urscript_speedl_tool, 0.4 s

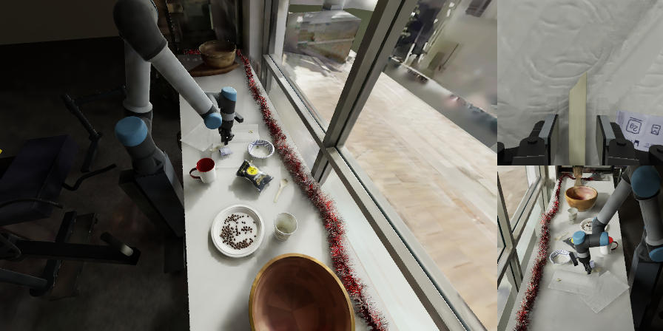R -135 804 846, -16 98 -12, 61 0 -79, 26. Camera 836, 0 77 64, 100 0 0

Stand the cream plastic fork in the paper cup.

speedl(in_tool([-0.002, -0.001, 0.009, 0.00, 0.00, 0.00]), a=5)
rq_move(177)
